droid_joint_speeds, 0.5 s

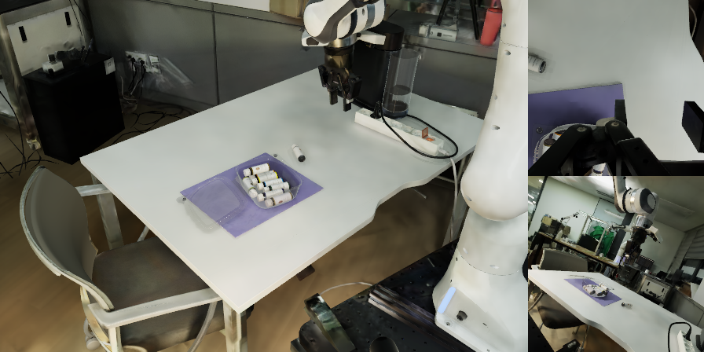R joints 11 9 -20 -121 -5 128 -99, 543 -105 266, -6 -11 -99, -100 -2 6, 49. Camera -307 679 836, 69 -44 -58, -54 -84 0

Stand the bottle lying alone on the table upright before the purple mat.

[-0.15, 0.38, 0.13, 0.36, 0.16, 0.00, -0.59, 0.43]
